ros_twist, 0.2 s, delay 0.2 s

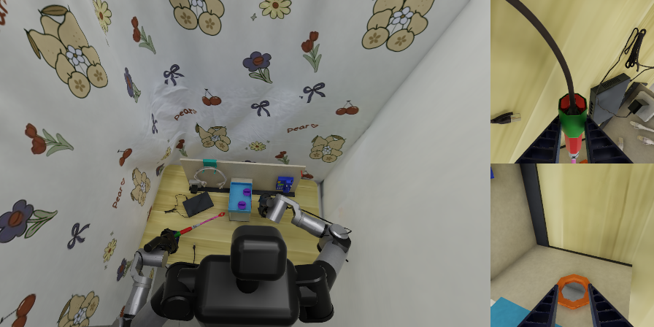R 442 -74 127, 42 15 -89, -91 4 -42, 34. L 278 360 91, 56 -8 -83, 78 40 49, 26. Camera -82 22 1413, 52 -1 -85, 2 -100 2

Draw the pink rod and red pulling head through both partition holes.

right_twist: {linear: {x: 0.000, y: 0.000, z: 0.000}, angular: {x: 0.00, y: 0.00, z: 0.00}}
right_gripper: {position: 0.034}
left_twist: {linear: {x: 0.028, y: -0.014, z: 0.005}, angular: {x: 0.06, y: -0.10, z: 0.11}}
left_gripper: {position: 0.000}
